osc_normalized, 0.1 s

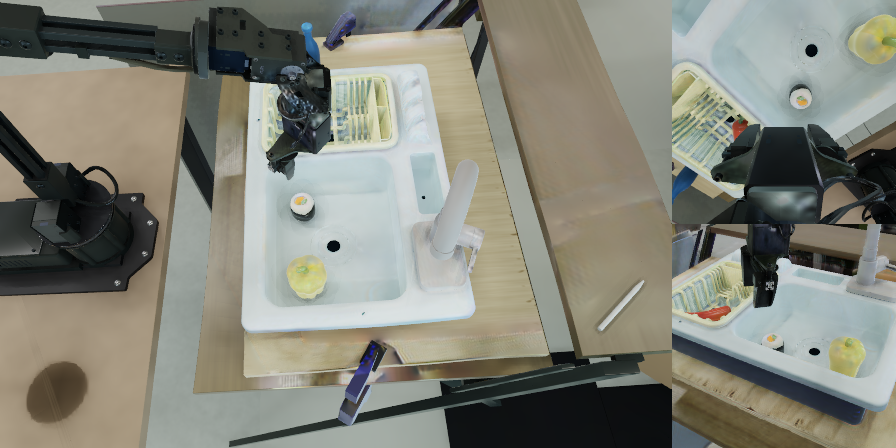R 304 26 106, -5 10 -99, -66 -75 -4, 51. Camera 347 -316 563, -1 47 -88, 100 -5 -3

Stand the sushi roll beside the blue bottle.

[0.002, -0.042, -0.035, 0.002, 0.014, 0.006, -0.83]
